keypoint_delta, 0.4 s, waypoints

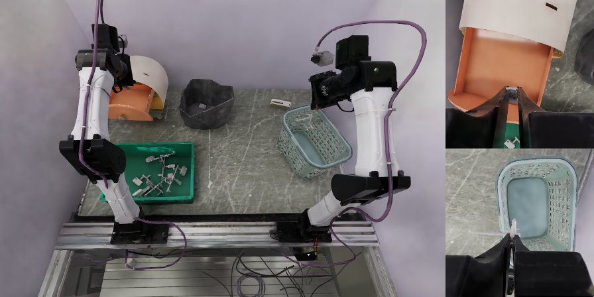R 324 509 477, -7 81 58, 96 -11 27, 5. L -329 549 595, -18 71 68, 98 6 19, 13. Camera 852, 3 86 51, 100 -4 0

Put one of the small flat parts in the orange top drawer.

R586559508545506496533500494 L436565541477498498503497503
